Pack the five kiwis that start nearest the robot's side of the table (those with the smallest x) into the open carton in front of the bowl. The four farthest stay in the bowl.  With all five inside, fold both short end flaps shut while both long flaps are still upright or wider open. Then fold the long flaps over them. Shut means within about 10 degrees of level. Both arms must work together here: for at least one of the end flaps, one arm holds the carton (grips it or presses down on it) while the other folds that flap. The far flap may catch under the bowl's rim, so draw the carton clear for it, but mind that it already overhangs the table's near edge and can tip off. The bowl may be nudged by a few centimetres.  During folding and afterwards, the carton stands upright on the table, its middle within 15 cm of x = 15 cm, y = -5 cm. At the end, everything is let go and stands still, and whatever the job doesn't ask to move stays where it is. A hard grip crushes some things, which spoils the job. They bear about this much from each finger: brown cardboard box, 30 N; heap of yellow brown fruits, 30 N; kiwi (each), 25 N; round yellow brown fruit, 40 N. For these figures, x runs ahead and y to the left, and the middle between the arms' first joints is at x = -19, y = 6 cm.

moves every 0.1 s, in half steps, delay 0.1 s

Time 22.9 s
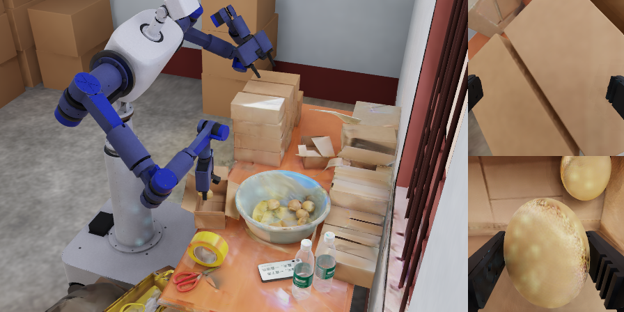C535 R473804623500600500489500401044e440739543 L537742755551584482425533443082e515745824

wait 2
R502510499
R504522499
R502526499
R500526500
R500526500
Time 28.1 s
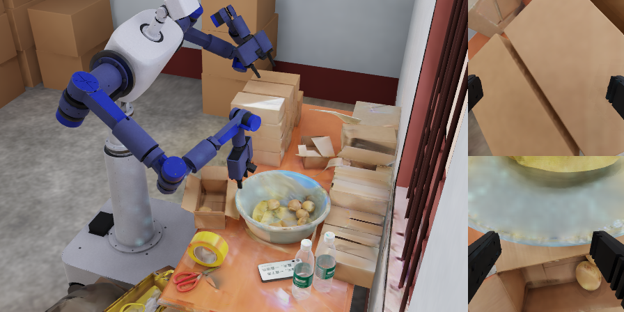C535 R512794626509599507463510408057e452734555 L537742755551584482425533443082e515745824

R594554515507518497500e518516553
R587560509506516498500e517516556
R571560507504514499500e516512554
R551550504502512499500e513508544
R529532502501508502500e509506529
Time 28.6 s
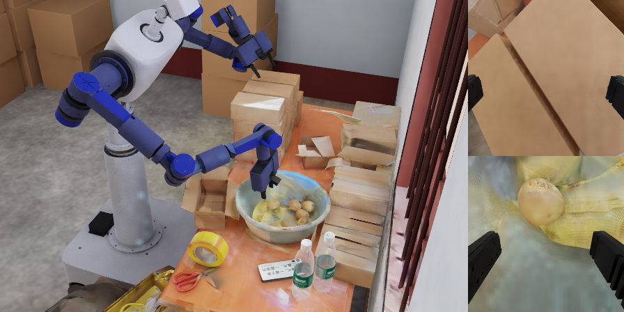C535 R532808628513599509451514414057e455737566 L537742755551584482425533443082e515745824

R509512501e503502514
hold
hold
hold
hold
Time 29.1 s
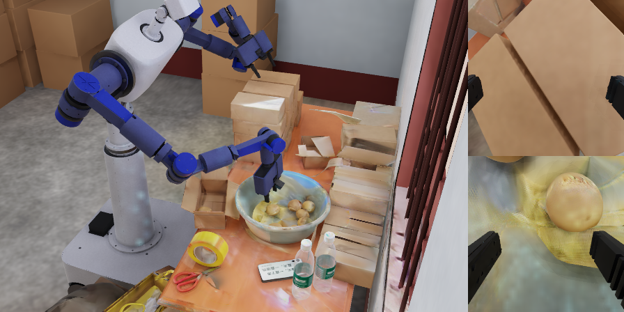C535 R534811628512599509449514415057e456738568 L537742755551584482425533443082e515745824

R502498499499494498500e499498496
R504498494497482493500e499494485
R505500485493466488500e496490472
R505500481490454485500e493486464
R503502480488448481500e492482458
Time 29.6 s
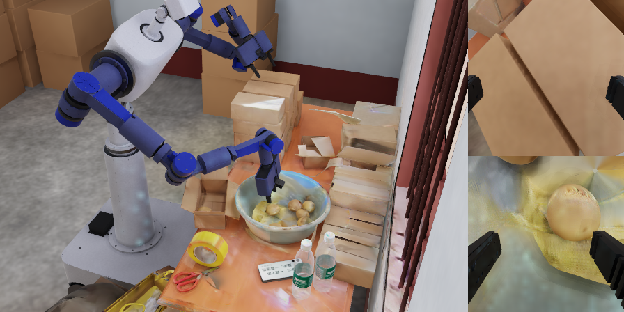C535 R535811627517598509468514406057e455736565 L537742755551584482425533443082e515745824

R497504480488444481500e488480453
R491504478487444483500e489480455
R488504481489452487500e490482463
R488504485490464491500e492486473
R493504492494480496500e497490486
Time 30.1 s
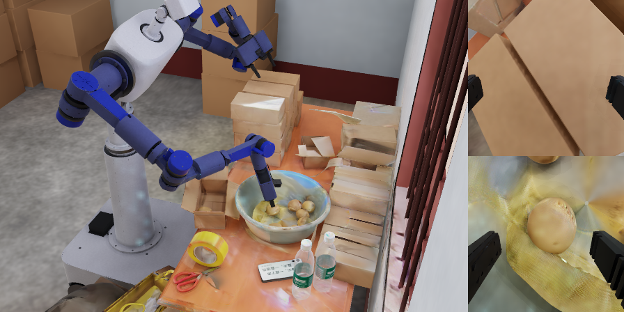C535 R534812622527596509521503402057e453732554 L537742755551584482425533443082e515745824

R497502497497492499500e500496496
hold
hold
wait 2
R504510500
R506520500
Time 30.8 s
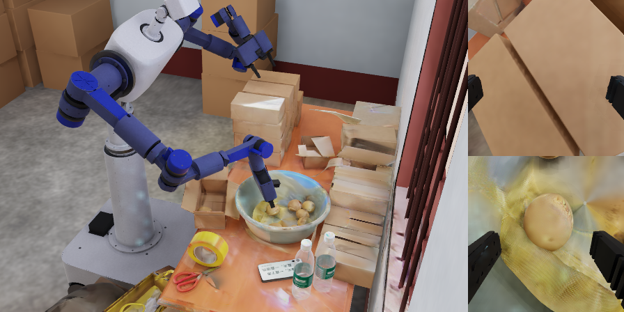C535 R534812621528596509525502403057e452731553 L537742755551584482425533443082e515745824

R508522499502502499508
R506524500502502499508
R504524500
R505522502
R506522504
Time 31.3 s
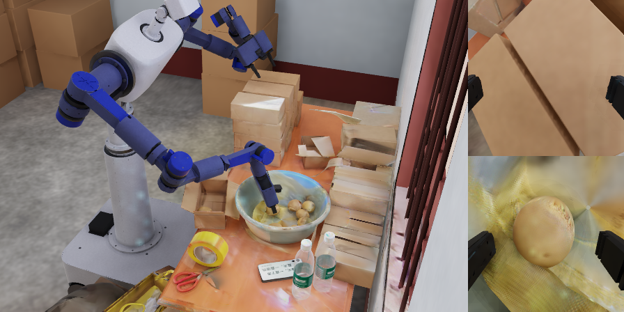C535 R535818621528595509524502403065e452734555 L537742755551584482425533443082e515745824

R508522503
R503514501
R503512501
R505516502
R503514503
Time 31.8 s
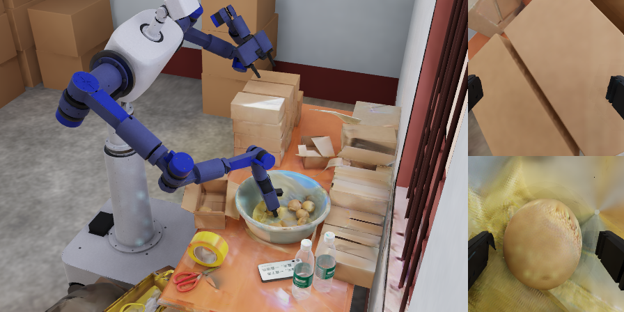C535 R536823621528595509524502403065e452735557 L537742755551584482425533443082e515745824

R503506501500500500495
R500500500500500500495
R500500500500500500491
R500500500500500500491
R500500500500500500491
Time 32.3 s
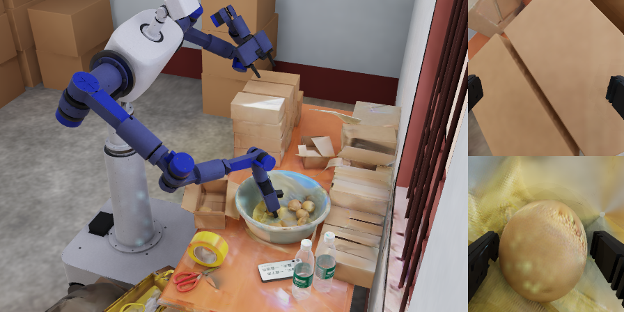C535 R537824621528596509524502403055e452736558 L537742755551584482425533443082e515745824

R499500498500500500491
R500500500500500500491
R500500500500500500491
R500500500500500500491
R500500500500500500495
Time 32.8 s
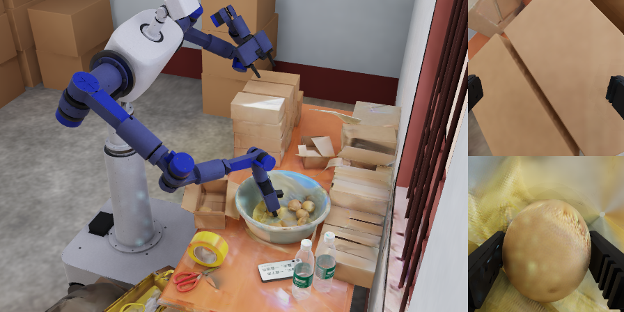C535 R537824621528596509524502403047e452736558 L537742755551584482425533443082e515745824

R500500500500500500495
R497488499500500500495
R497476499500500500505
R499484498
R498484501
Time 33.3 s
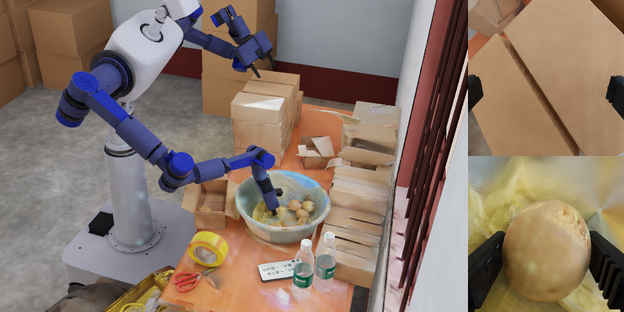C535 R536822621528596509524502403047e452735557 L537742755551584482425533443082e515745824

R496476500
R499484498
R499484498
R497476499
R497484499
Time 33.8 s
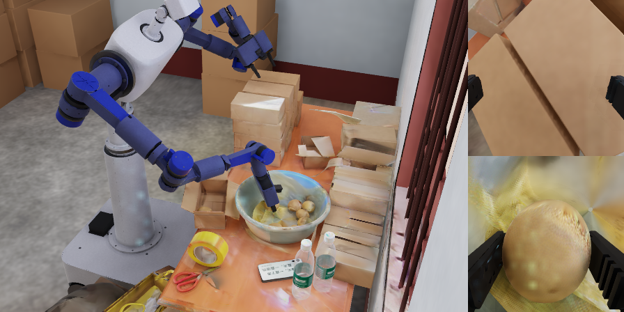C535 R535816621528596509524502403047e453733555 L537742755551584482425533443082e515745824

R500496500
hold
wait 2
R491484505501502502500e501494497
R467442515504506509500e505476485
R438396522506510515500e506458472
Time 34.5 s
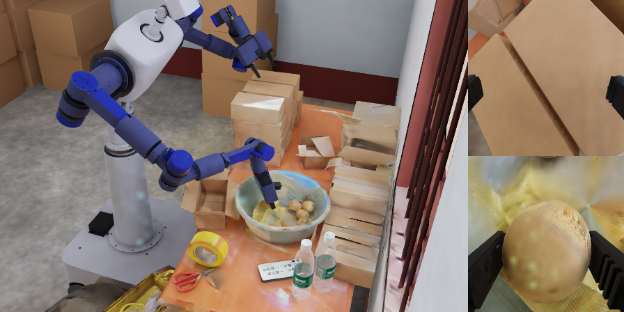C535 R532810623525596510522504402047e453729553 L537742755551584482425533443082e515745824

R415370518504510516500e503446464
R400372506499510515500e502444465
R408396495494508513500e502452471
R438436494495502508500e500468483
R477476496e500488494
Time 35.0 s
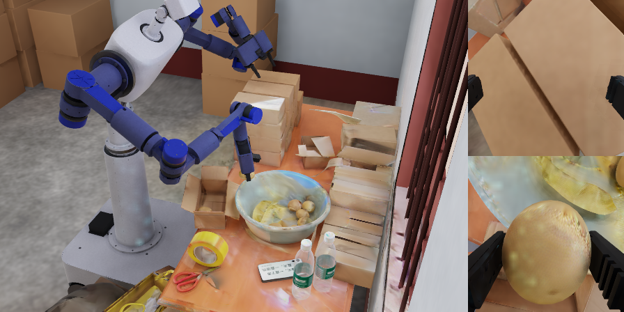C535 R509781625513599508513506401047e454719547 L537742755551584482425533443082e515745824

R497494499
hold
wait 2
R469534503498504505500e494518502
R399600511491512516500e484556508
R344638519487516522500e473580513
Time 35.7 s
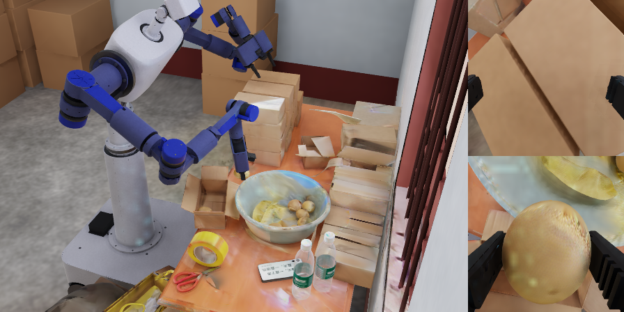C535 R500790625508600504507504400047e453721546 L537742755551584482425533443082e515745824

R367606517490510519500e475564512
R443544507497502508500e489528504
R490508502
hold
hold
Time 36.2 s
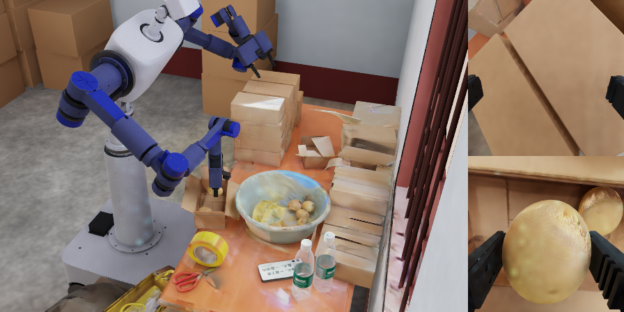C535 R482804628500600500503500400047e449732548 L537742755551584482425533443082e515745824

hold
R501512502
R501522504
R501524504
R501526504
R501526502
R501526502
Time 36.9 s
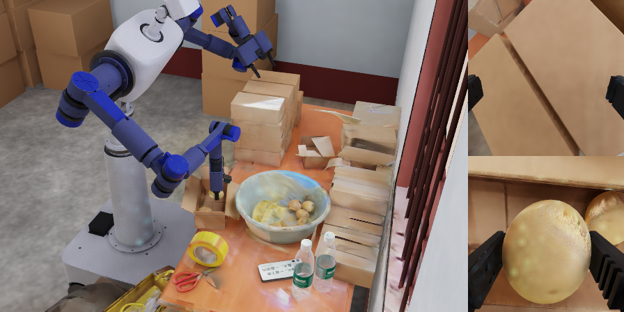C535 R483810628501600500503500400047e448734549 L537742755551584482425533443082e515745824

R500526500
R498526501
R500526500
R500526500
R500526500
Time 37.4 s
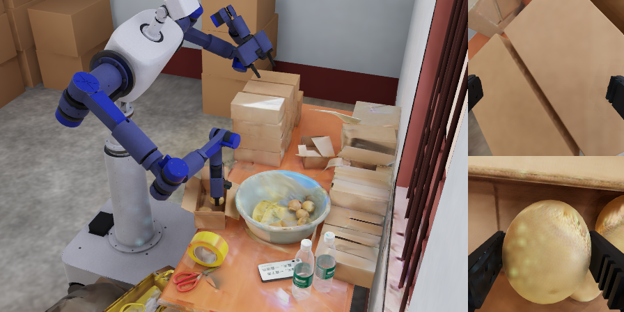C535 R483817629501600500503500400047e447737550 L537742755551584482425533443082e515745824

R499526498
R501522491
R505518485
R505510490498502501514
R501502497498502501506
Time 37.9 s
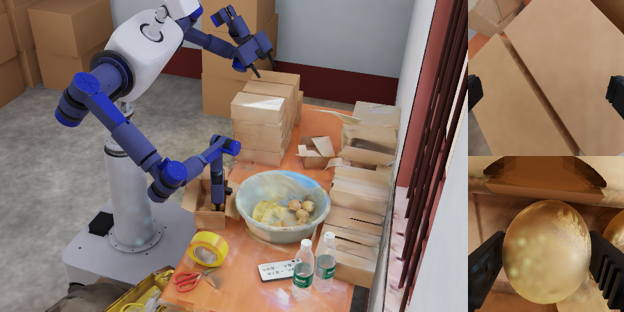C535 R484822626500600500502500400053e445738550 L537742755551584482425533443082e515745824

hold
hold
hold
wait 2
R500490500
R500480500
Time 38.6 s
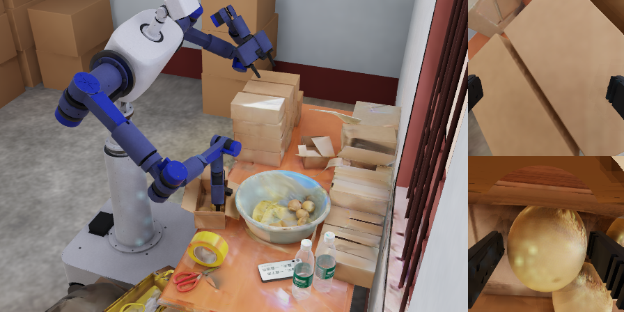C535 R484822626500600499502499400054e446738550 L537742755551584482425533443082e515745824

R500476500
R501474502
R501474502
R501476502
R499476503
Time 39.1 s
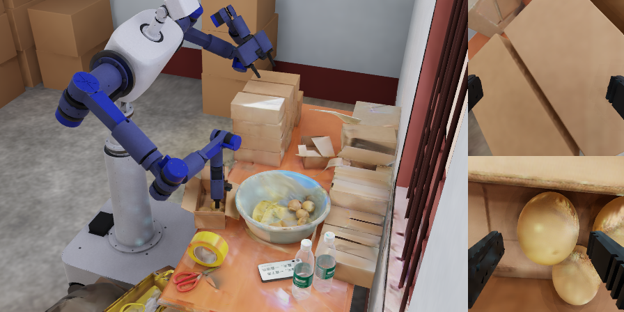C535 R484816627500600499502499400054e447736549 L537742755551584482425533443082e515745824

R499476503
R499476503
R499476503
R501474502500500500507
R501474502502500499507
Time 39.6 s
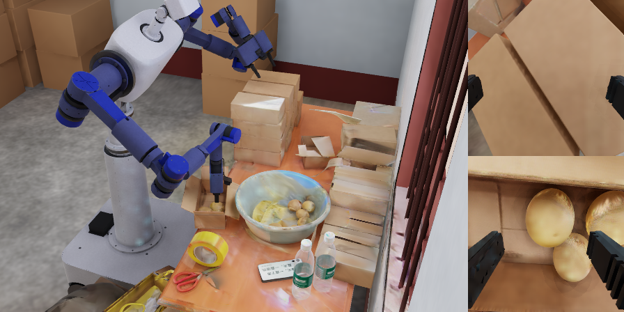C535 R483809628500600499502499400057e448733549 L537742755551584482425533443082e515745824

R500486500
hold
hold
hold
R510488494498496501500e506488500
R536460478496486500500e518462495
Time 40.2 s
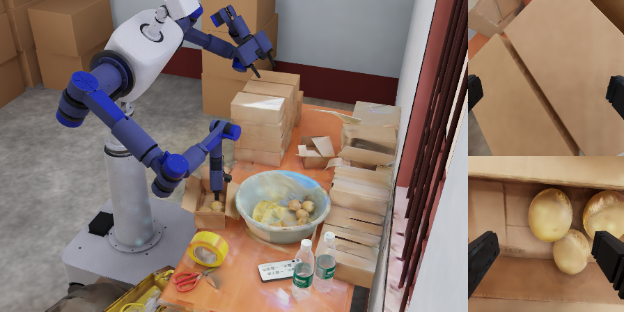C535 R484806627500600499503499400060e450729548 L537742755551584482425533443082e515745824

R560426460496480500500e526434490
R569404456496476501500e528418489
R561408464496478500500e525424493
R539436479497486499500e515448494
R516474492e505480496
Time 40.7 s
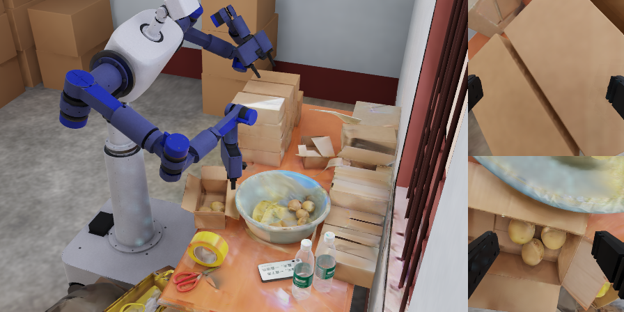C535 R499785618500600496523496403060e455716546 L537742755551584482425533443082e515745824

R504494499
hold
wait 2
R504504499e500500500
R518514497501494502500e501500504
R536528493501488502500e506500510
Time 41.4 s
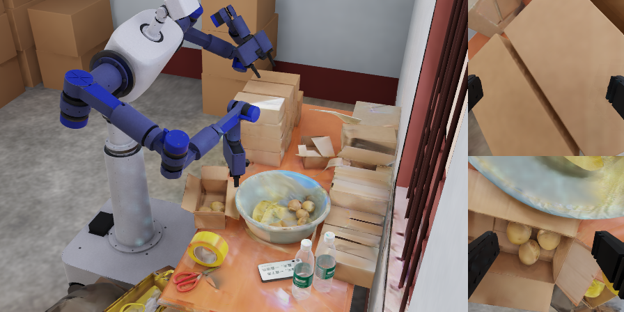C535 R500785618500600496524496403060e456713546 L537742755551584482425533443082e515745824

R552542484500484500500e509500514
R564550478497480499500e512498519
R570554469497478497500e515498522
R575556461495476498500e513498523
R577556449492474497500e514498527
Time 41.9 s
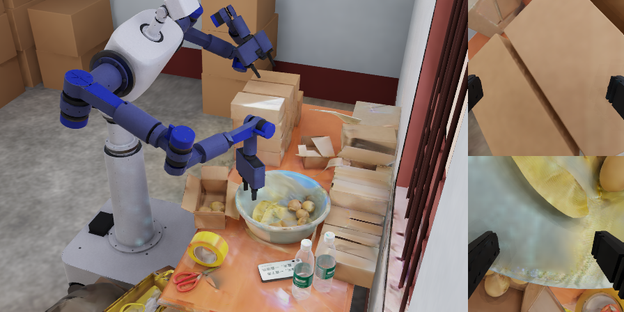C535 R518800610501600494545494411060e459713551 L537742755551584482425533443082e515745824

R571550445492476495500e513496523
R564542443490478495500e512496521
R555534449490480497500e510498522
R541524461492486497500e508498514
R523512476497492497500e503498507
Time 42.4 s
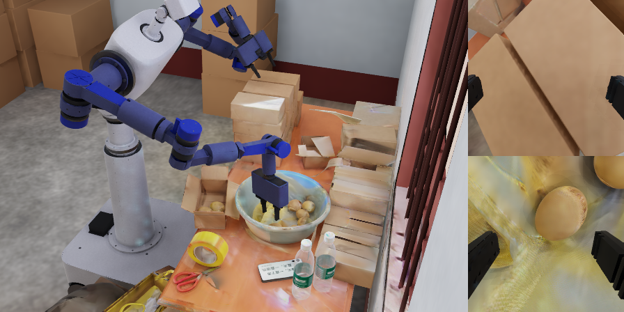C535 R534810596507599486561485422060e461713556 L537742755551584482425533443082e515745824

R509504490e501500502
hold
hold
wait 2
R500510500499496503507
R500520500499492503507
